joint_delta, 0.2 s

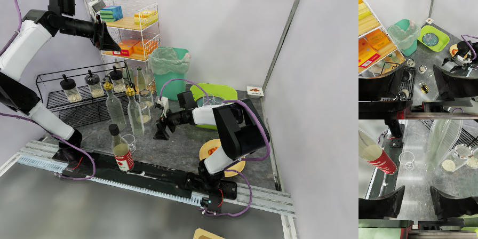R joints 35 70 31 -4 -51 -35, 158 -38 108, -8 91 -41, 100 8 0, 76. L joints -9 74 100 -52 36 16, 311 170 412, 64 -69 -33, -73 -68 1, 83. Camera -359 -259 682, 72 17 -68, 23 -97 0

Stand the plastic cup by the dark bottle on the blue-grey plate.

R593570427760518601499 L500500500500500500501
